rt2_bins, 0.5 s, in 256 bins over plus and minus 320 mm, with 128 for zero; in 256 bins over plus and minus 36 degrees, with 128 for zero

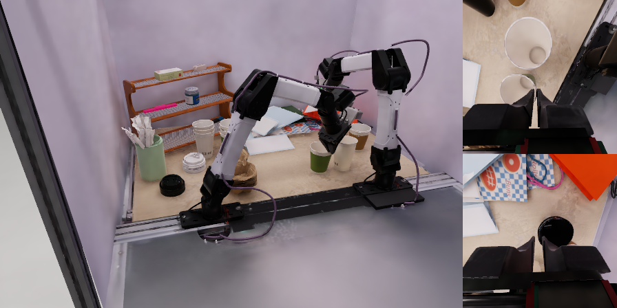R 397 -288 133, 44 -9 -89, -7 -100 6, 15. L 135 -171 117, 27 -52 -81, -93 -36 -8, 5. Camera -779 419 675, 85 -20 -49, -23 -97 -1

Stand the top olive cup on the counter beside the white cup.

0 128 128 128 128 128 128 212 128 128 128 128 128 128 249
